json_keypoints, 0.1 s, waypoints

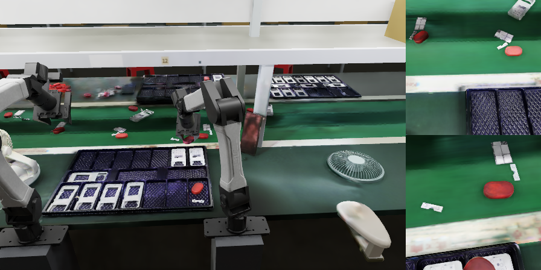R 430 -170 78, 68 -7 -73, -13 -99 -2, 44. L 338 302 217, 74 -3 -67, -3 -100 1, 73. Camera -635 -169 677, 88 -5 -48, -6 -100 0
{"right": {"points": [348.5, -161.5, 166.3, 433.8, -138.7, 79.0, 425.5, -202.0, 77.7]}, "left": {"points": [248.8, 305.5, 297.5, 336.2, 255.8, 217.3, 338.9, 348.8, 216.5]}}

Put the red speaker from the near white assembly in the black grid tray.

{"right": {"points": [302.2, -165.7, 171.4, 380.7, -138.9, 84.1, 383.7, -158.7, 83.0]}, "left": {"points": [248.7, 305.5, 297.1, 336.0, 255.8, 216.6, 338.6, 348.8, 215.8]}}
